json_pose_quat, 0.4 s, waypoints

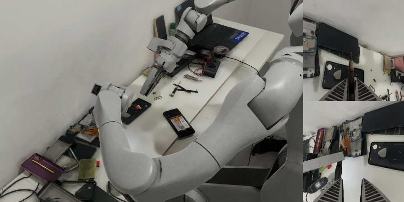R 507 -43 150, 21 68 -70, 12 -73 -68, 32. L 557 34 128, 42 -62 -66, -1 -73 68, 11. Camera -79 780 926, 43 -64 -63, -83 -55 -1
{"right": {"position": [0.507, -0.043, 0.150], "rotation": [0.370, -0.921, -0.015, -0.120], "gripper": 0.032}, "left": {"position": [0.557, 0.034, 0.128], "rotation": [0.357, 0.909, 0.075, 0.200], "gripper": 0.011}}

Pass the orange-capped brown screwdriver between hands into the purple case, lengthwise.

{"right": {"position": [0.508, -0.105, 0.131], "rotation": [0.315, -0.910, -0.246, -0.113], "gripper": 0.034}, "left": {"position": [0.578, 0.144, 0.136], "rotation": [0.252, 0.943, 0.054, 0.211], "gripper": 0.003}}
